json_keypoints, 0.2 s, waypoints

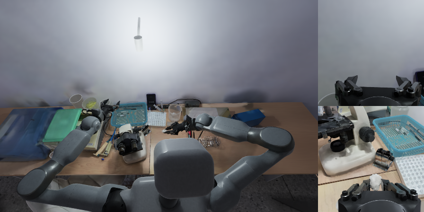R 441 -33 132, 21 74 -64, 96 -27 0, 25. L 656 330 265, 93 -26 -27, -28 -96 -3, 89. Camera -93 18 1068, 64 -2 -77, -7 -100 -3
{"right": {"points": [415.7, -121.5, 208.6, 419.3, -26.7, 131.8, 462.3, -38.9, 131.8]}, "left": {"points": [544.6, 360.6, 297.9, 640.6, 277.1, 263.5, 670.8, 382.2, 266.4]}}

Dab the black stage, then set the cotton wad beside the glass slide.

{"right": {"points": [426.7, -129.6, 184.3, 433.3, -34.4, 109.1, 470.1, -44.5, 109.2]}}
